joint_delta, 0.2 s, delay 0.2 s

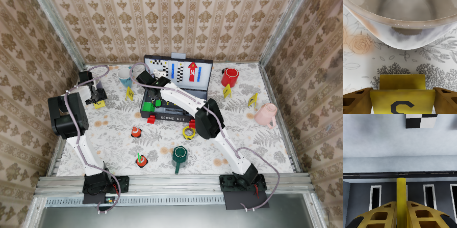R joints 45 144 134 -53 32 48, 459 67 99, 65 -8 -76, -14 -99 -2, 7. L joints 10 115 74 -20 -4 -7, 459 423 35, 46 18 -87, 37 -93 0, 55. Camera -159 8 901, 51 0 -86, -1 -100 -1

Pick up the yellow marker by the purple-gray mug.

R500499480513501493493 L500500500500500500492
